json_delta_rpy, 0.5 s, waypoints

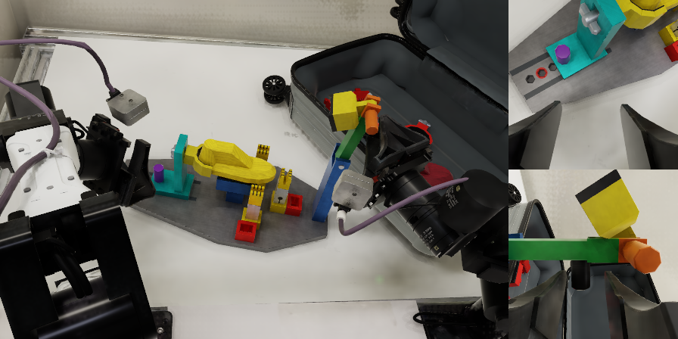R 212 -95 246, 88 47 6, -2 -9 100, 38. L 218 268 113, 52 -64 -57, -67 -72 19, 57. Camera -252 190 710, 63 -15 -76, -8 -99 13

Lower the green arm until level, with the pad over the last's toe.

{"right": {"position": {"x": 0.0, "y": 0.7, "z": -3.1}, "rotation": {"roll": 0.0, "pitch": 0.7, "yaw": 0.2}, "grip": 0.00}, "left": {"position": {"x": 20.3, "y": 17.9, "z": 16.9}, "rotation": {"roll": 4.6, "pitch": -7.0, "yaw": 0.3}, "grip": 0.69}}
